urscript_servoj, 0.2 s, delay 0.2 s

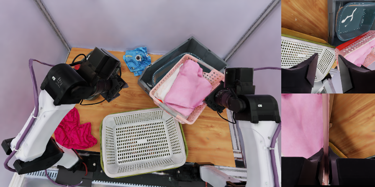R joints 6 78 95 -76 8 44, 289 -273 278, 53 -8 -85, -57 -77 -29, 5. L joints -39 97 128 -89 -13 -83, 281 80 341, 53 -16 -83, 59 -64 50, 45. Camera 39 -11 831, 42 2 -91, 8 -100 1
servoj([0.1006, 1.3597, 1.6650, -1.3193, 0.1311, 0.7716]) # right
rq_move(240) # right
servoj([-0.6854, 1.6935, 2.2416, -1.5566, -0.2206, -1.4435]) # left
rq_move(124) # left

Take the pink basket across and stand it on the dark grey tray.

servoj([0.5794, 1.6559, 1.9233, -1.4144, 0.4825, 1.3606]) # right
rq_move(255) # right
rq_move(125) # left
